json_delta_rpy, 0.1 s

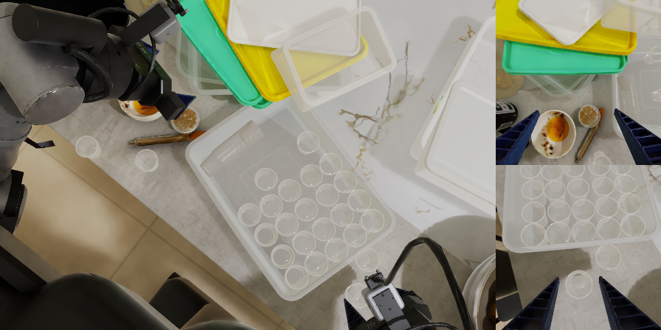R 248 -143 73, 22 53 -82, 93 -37 0, 55. L 340 326 166, 55 -13 -82, -25 -97 -2, 103. Camera 173 41 821, 18 14 -97, 61 -80 0

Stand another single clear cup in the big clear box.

{"right": {"position": {"x": -0.8, "y": -1.6, "z": -2.2}, "rotation": {"roll": 0.0, "pitch": 0.0, "yaw": 0.1}, "grip": 0.54}}
